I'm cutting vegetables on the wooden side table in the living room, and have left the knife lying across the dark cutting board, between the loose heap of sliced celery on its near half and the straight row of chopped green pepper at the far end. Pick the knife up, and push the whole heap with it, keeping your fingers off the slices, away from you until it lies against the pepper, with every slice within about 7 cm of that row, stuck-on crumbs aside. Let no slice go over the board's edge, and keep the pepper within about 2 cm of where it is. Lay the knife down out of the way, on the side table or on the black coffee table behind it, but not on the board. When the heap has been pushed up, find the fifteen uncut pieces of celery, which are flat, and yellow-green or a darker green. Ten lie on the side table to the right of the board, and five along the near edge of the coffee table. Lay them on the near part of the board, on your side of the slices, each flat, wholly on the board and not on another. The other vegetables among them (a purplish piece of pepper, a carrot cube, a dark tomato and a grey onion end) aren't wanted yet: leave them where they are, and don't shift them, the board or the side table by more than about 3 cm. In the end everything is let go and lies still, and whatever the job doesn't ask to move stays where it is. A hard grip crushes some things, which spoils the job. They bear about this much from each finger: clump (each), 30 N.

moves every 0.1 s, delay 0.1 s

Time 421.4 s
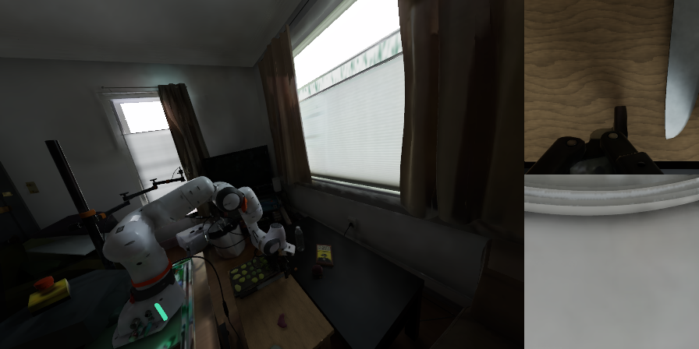C513 R494712445498600499459500591047e443552409

R505509504
R505508503
R503507503
R502506502
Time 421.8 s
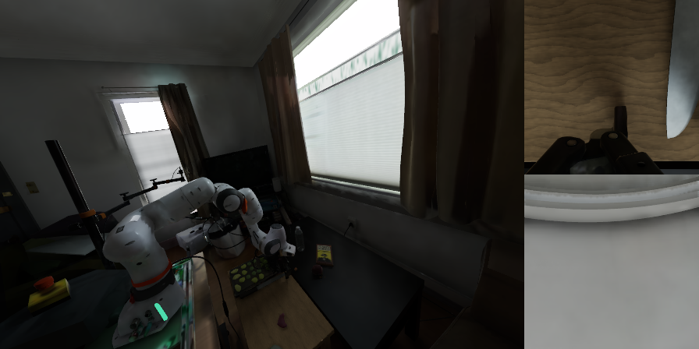C513 R495713446499600499459500591047e443553409

R501504501
R499502501
R499500501
R498499501
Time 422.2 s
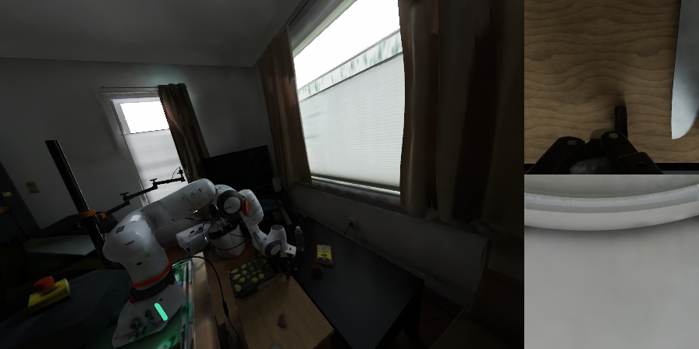C513 R495714445499600499459500591047e443555409

R499498501
R499498501
R499498501
R499498501
R499498501
R499498501
R499498501
R500498499500501500500
R501498496
R502498492500503500500
R504498487500504500500
R506498482500505500500
R508498478500505500500
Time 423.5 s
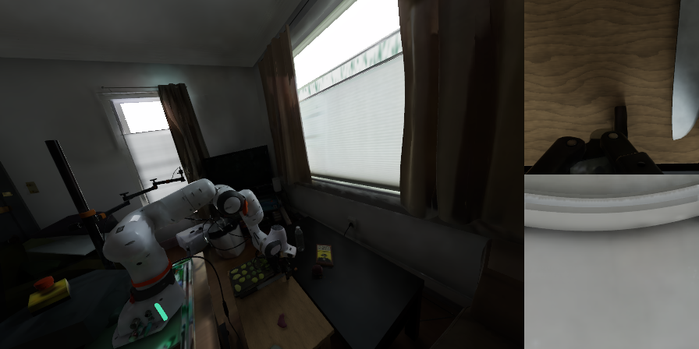C513 R496714445499600500461500592047e444555409

R508498475500505499500
R508498473500505499500
R506498475500505499500
R505498478500505499500
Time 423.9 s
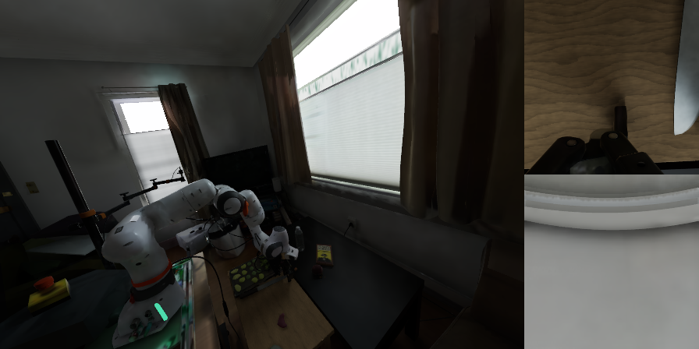C513 R498714440499600500465500593047e445555407

R503498482500503499500
R502498485
R501498488
R500498489
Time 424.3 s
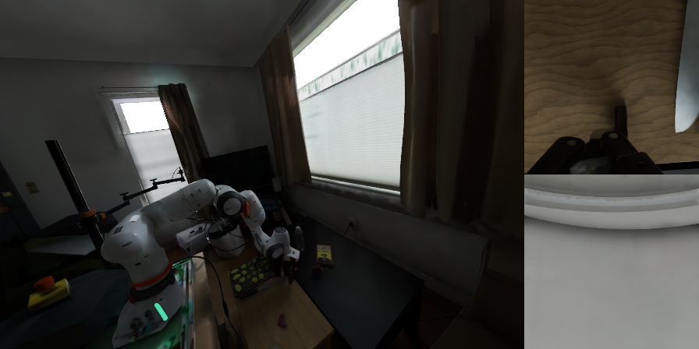C513 R498714439499600500466500594047e445555406

R500498489
R500498489
R500498490
R500498492
R500498496
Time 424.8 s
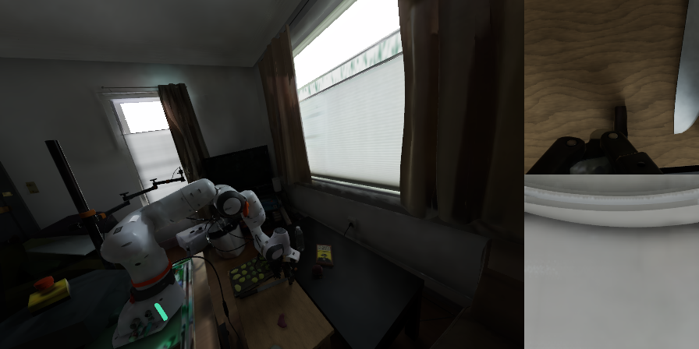C513 R498714436499600499467500594047e446554405

R500498500
R501498502
R501499503
R501500503
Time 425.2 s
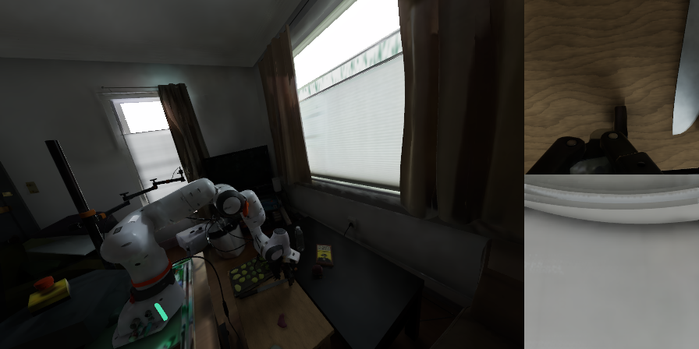C513 R498714435499600500467500595047e446553405

R500500503
R500501502
R500501502
R500501502
R500501502
